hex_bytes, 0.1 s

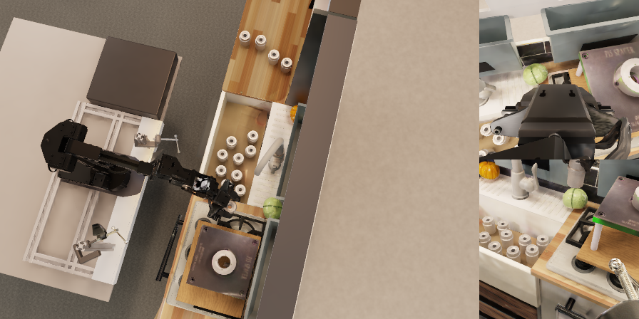R -25 1051 105, 55 78 -29, -45 -1 -89, 34. Camera 1241, 0 98 21, 100 0 0

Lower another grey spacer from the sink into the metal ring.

8A69238077C380F84CFFF
